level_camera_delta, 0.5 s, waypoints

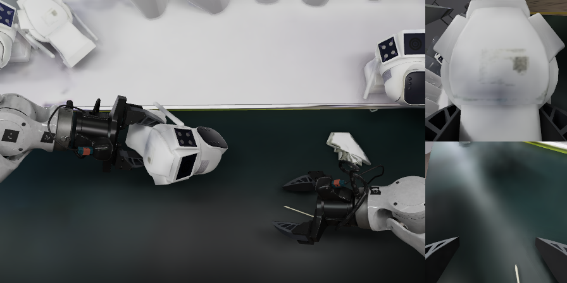R 150 814 118, -81 57 12, 36 33 87, 89. L -102 703 227, 90 44 1, -29 62 -73, 65. Camera 836, 0 95 31, 100 0 0

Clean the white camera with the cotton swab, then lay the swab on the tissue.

R553510490526494472501 L500500500500500500459
